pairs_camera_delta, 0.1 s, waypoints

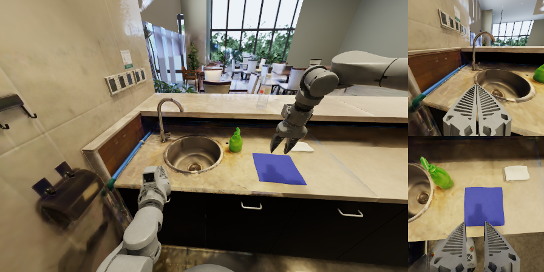R 354 68 660, 2 71 70, 99 6 -9, 53. L -199 149 631, -18 -26 95, 98 -10 16, 0. Base. Camera 591, 0 -84 -54

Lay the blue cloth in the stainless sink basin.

R: position x=-1 y=+1 z=+0 rotation rx=+0.1 ry=+0.1 rz=+0.2 grip=+1 | L: position x=+1 y=+1 z=+0 rotation rx=-0.3 ry=+0.4 rz=-0.1 | base forward=+9 left=+3 turn_left=+0.0
